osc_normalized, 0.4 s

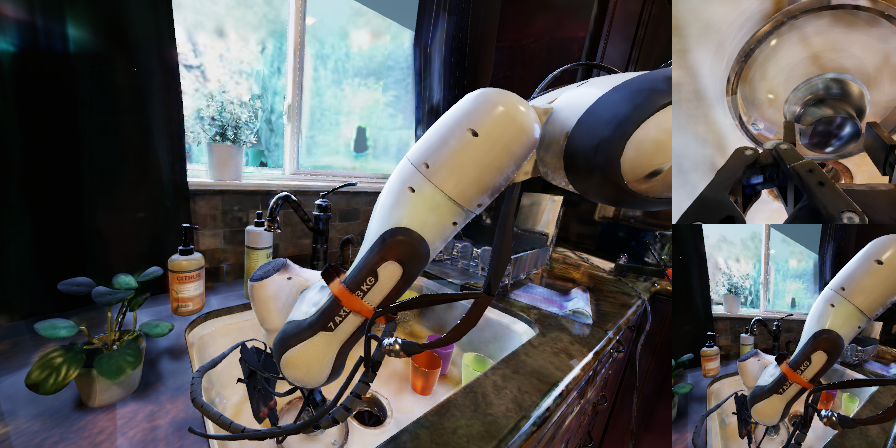R 522 352 -172, -3 -30 -95, 100 -6 -1, 54. Camera 122 604 324, 81 -54 -20, -54 -84 7

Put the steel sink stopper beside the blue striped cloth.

[-0.045, -0.115, 0.405, 0.000, 0.001, -0.077, 0.68]
